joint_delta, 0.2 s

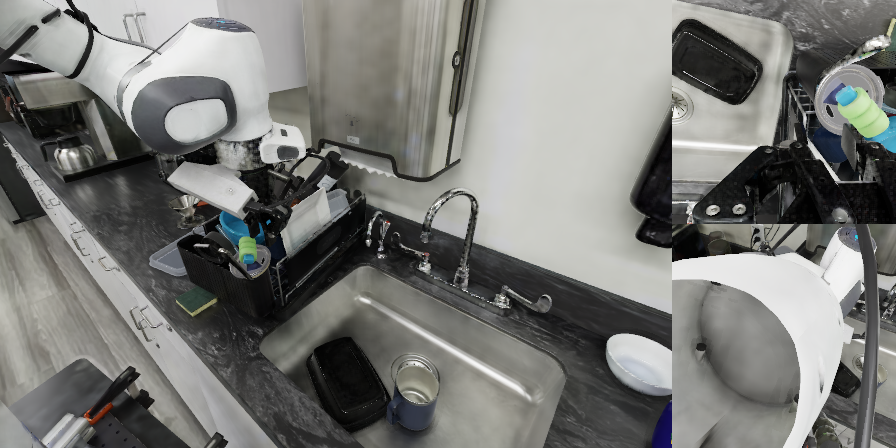R joints 0 -21 -13 -148 8 134 -17, 438 -62 410, 15 14 -98, 0 99 14, 35. Camera 71 -458 740, 73 46 -51, 52 -85 -3

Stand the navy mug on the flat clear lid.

R475626447585498518434501
